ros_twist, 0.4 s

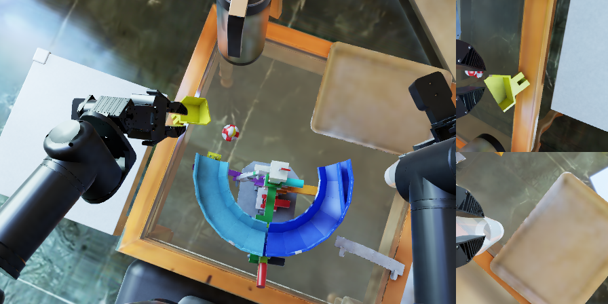R 440 -264 165, 8 7 -99, 66 -75 0, 22. L 385 190 94, 31 -34 -89, 94 21 25, 20. Camera 172 16 1086, 18 6 -98, 31 -95 0

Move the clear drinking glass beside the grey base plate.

right_twist: {linear: {x: -0.012, y: -0.026, z: -0.047}, angular: {x: -0.10, y: 0.12, z: 0.12}}
right_gripper: {position: 0.082}
left_twist: {linear: {x: 0.000, y: 0.000, z: 0.000}, angular: {x: 0.00, y: 0.00, z: 0.00}}
left_gripper: {position: 0.019}
